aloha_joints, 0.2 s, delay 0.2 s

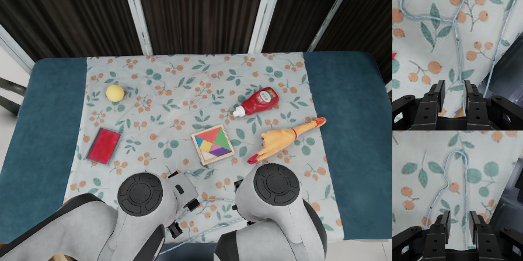R joints 21 -19 -2 -168 -1 150 47, 314 -138 133, 1 0 -100, -95 -31 -1, 23. L joints -22 -14 -10 -165 -5 151 -18, 301 68 130, 1 -1 -100, -82 -57 0, 23. Camera 223 -24 860, 41 2 -91, -1 -100 -2
[-0.381, -0.242, -0.183, -2.879, -0.093, 2.643, -0.307, 0.27, 0.375, -0.324, -0.030, -2.938, -0.019, 2.626, 0.824, 0.27]

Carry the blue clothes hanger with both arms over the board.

[-0.381, -0.387, -0.164, -2.814, -0.100, 2.426, -0.285, 0.27, 0.369, -0.469, -0.032, -2.868, -0.022, 2.402, 0.816, 0.26]
